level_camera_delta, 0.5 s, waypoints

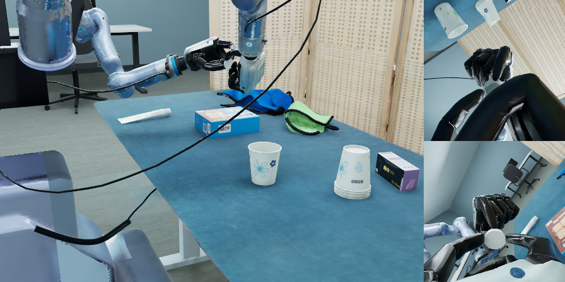R 46 173 1147, -52 -9 85, 43 84 35, 27, tips 3 99 110, -8 123 142, -19 81 100, -37 87 96, -48 85 69. L 39 172 1154, 52 8 -85, 74 -54 40, 25, tips 1 96 113, 16 120 143, 23 81 93, 34 84 74, 48 88 61. Camera 403, 0 31 95, 100 0 0

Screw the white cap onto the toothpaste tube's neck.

R497499501500499500494t500500500 L500501500500500500522t501497505i500507502r500500500
